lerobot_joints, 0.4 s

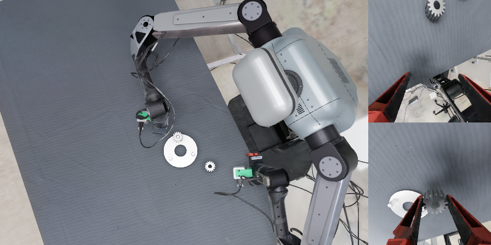R joints 23 148 -65 -19 -88 119, 379 -143 73, -1 0 -100, -56 -83 0, 42. L joints 4 131 -18 54 88 -85, 146 148 75, 7 -35 -93, -34 -89 31, 90. Camera 449 189 1406, -11 -22 -97, -91 42 1
{"right_j1.pos": 22.9, "right_j2.pos": 148.3, "right_j3.pos": -64.7, "right_j4.pos": -19.1, "right_j5.pos": -88.4, "right_j6.pos": 118.9, "right_grip.pos": 46, "left_j1.pos": 4.3, "left_j2.pos": 130.8, "left_j3.pos": -18.3, "left_j4.pos": 54.0, "left_j5.pos": 87.5, "left_j6.pos": -85.1, "left_grip.pos": 99}

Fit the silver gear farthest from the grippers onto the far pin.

{"right_j1.pos": 23.8, "right_j2.pos": 152.6, "right_j3.pos": -67.9, "right_j4.pos": -18.4, "right_j5.pos": -88.9, "right_j6.pos": 121.4, "right_grip.pos": 0, "left_j1.pos": 4.3, "left_j2.pos": 130.8, "left_j3.pos": -18.3, "left_j4.pos": 54.0, "left_j5.pos": 87.5, "left_j6.pos": -85.1, "left_grip.pos": 99}
